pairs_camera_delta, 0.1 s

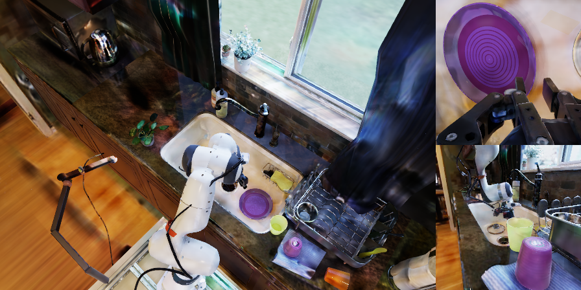R 141 225 1731, 34 78 53, -52 -31 80, 26. Camera 1429, 0 -54 -84

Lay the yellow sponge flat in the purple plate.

position x=+15 y=-22 z=-44 rotation rx=+7.7 ry=+8.5 rz=+14.1 grip=+6
